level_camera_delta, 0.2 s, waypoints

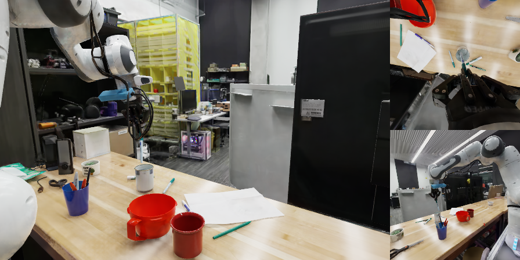R -213 191 910, 17 98 10, -86 10 50, 11. Camera 442, 0 21 98, 100 1 0

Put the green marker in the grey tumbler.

R501504508499500499489
